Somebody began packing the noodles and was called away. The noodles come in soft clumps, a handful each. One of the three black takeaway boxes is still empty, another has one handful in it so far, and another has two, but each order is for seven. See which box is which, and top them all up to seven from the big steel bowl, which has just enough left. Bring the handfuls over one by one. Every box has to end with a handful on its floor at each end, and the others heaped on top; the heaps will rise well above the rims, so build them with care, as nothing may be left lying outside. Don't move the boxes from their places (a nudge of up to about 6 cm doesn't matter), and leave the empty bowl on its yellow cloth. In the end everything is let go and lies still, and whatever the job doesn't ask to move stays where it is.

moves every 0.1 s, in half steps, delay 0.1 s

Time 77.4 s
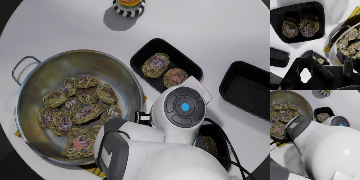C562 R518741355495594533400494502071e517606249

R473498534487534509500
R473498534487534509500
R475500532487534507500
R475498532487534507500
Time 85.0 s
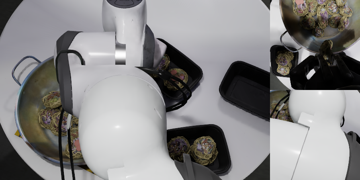C562 R495738380497600502467497595022e503621270

R500494502
R500494500
hold
hold
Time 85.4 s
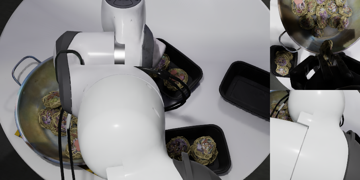C562 R495738380497600502468497595022e503621271

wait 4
R489524507512496499490
R477546512526492500490
R469560509536490499490
R473552506538490500490
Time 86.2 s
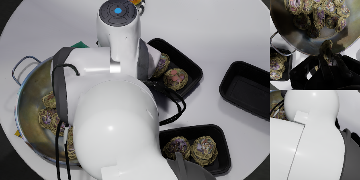C562 R492744382498599514464486592021e501621271

R481540508534490499490
R485542509530492499490
R489542511522494500490
R489536509514496499490
